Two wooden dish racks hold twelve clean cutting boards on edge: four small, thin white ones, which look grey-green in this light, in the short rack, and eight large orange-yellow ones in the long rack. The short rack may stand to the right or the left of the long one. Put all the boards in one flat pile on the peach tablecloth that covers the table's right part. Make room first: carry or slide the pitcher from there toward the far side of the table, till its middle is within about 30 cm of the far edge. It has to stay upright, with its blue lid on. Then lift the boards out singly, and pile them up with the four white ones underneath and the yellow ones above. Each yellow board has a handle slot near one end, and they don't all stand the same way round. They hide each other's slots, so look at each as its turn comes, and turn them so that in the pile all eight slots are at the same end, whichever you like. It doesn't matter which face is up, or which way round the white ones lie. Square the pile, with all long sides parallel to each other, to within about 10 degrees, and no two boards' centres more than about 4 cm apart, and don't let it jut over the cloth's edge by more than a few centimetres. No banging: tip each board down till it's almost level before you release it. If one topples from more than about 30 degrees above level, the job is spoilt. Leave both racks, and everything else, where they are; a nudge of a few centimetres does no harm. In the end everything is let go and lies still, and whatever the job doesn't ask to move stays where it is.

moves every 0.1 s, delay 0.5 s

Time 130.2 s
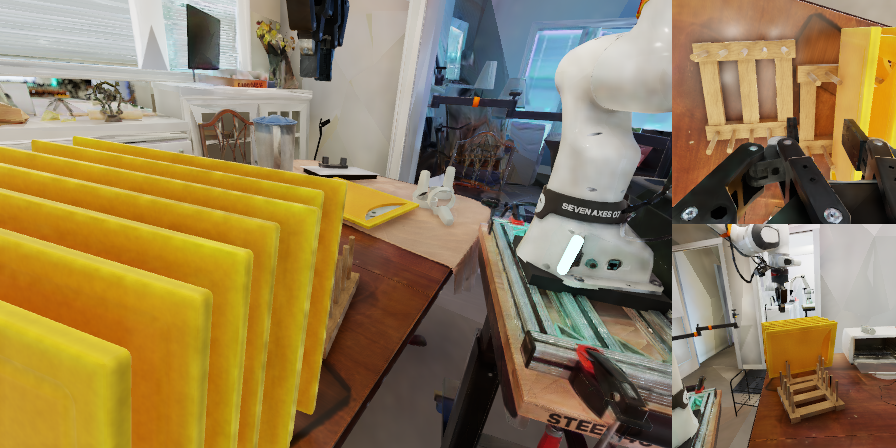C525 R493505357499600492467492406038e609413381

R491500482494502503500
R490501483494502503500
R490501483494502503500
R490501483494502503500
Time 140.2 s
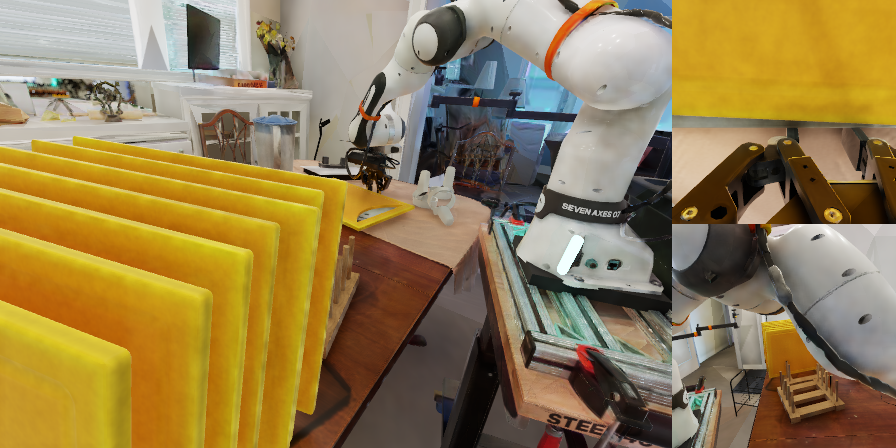C525 R545609549508599509426500567038e563476449

R481462469496500499500
R477473460496500498500
R475483456497501498500
R484490465497501497500
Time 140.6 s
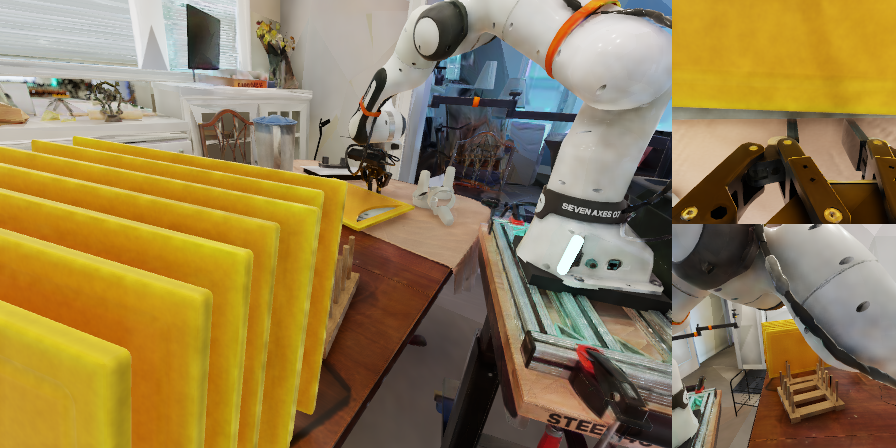C525 R543603550507599510426498568038e563472448

R485492468498501497500
R485492470499501497500
R481491468
R485491475
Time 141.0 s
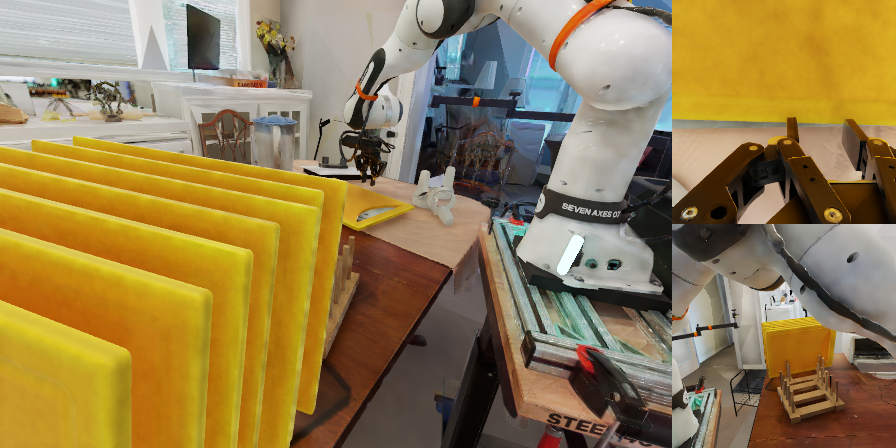C525 R534594541505600508426498567038e561464443

R483491475
R482491475
R479492472
R484492479
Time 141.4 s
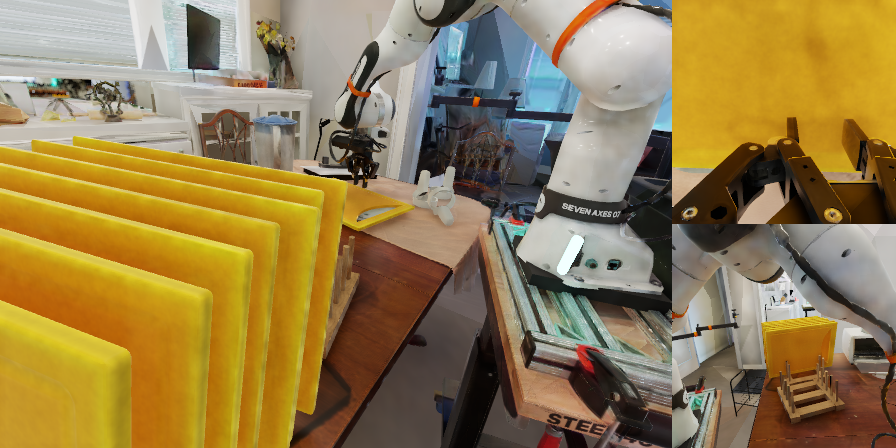C525 R526594531506600506426500568038e557460437

R482493477
R481493477
R478493474
R483493480
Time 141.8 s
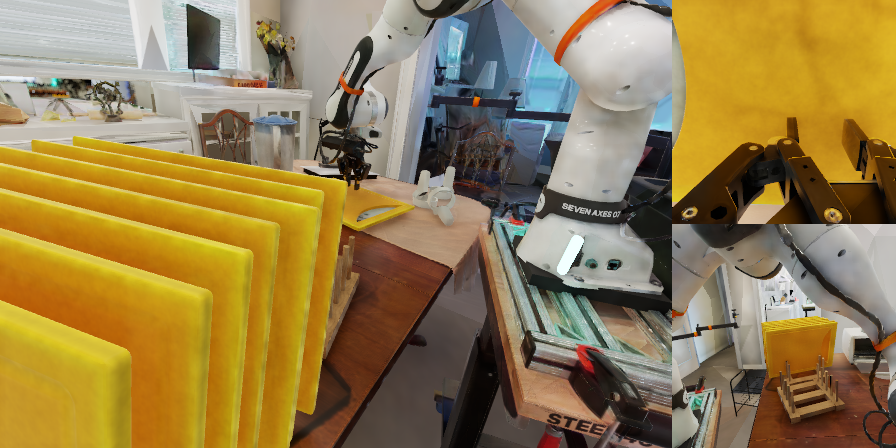C525 R519593523506600505426501568038e555458433

R481493479
R480494478
R477494475
R482494481
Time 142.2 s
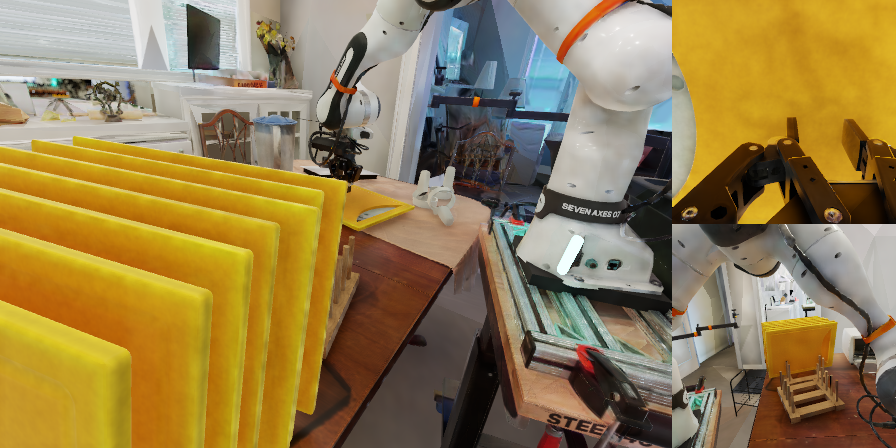C525 R510593513506600505426501568038e552456427

R480494479
R479495478
R477495477
R481495481
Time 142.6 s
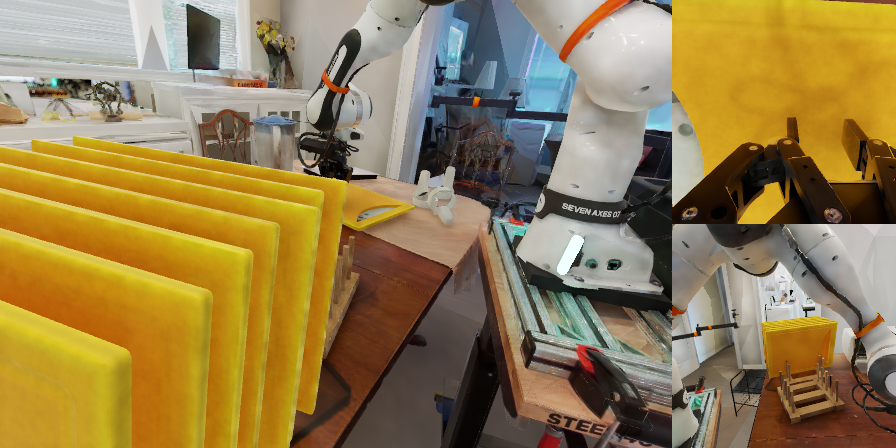C525 R503593505506600505426501568038e549456423

R483495484
R486496487
R489496490
R490496492
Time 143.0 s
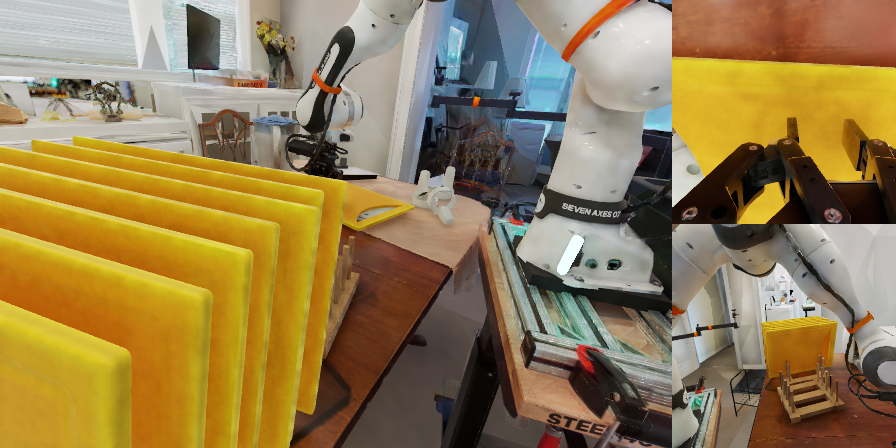C525 R494593495506600505426501568038e546455418

R492496495
R493497497
R494497499
R495497499
